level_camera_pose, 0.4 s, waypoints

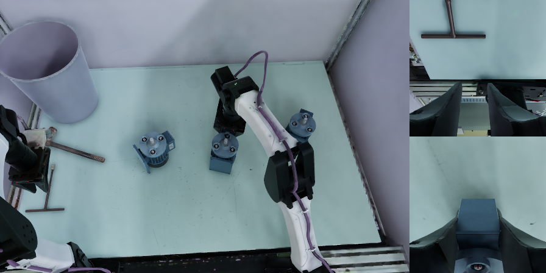R 94 844 473, 5 97 23, 97 0 -23, 44. L -441 793 263, 1 100 -2, 100 -1 6, 30. Camera 926, 2 88 47, 100 -2 0
R523711368505597523597500477044 L390698316501600498600499506030

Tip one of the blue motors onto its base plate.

R525711367510597520592499460039
